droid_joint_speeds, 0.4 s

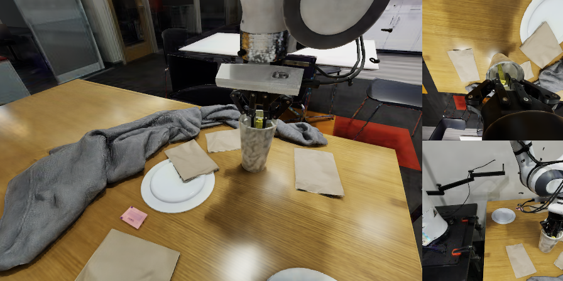R joints 0 36 -5 -117 -10 153 89, 587 -70 125, -1 -12 -99, 100 8 -2, 24. Camera 483 348 396, 40 -69 -60, -88 -47 -5

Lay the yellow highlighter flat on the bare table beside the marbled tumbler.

[0.01, 0.00, -0.01, 0.00, 0.00, 0.00, 0.01, 0.72]
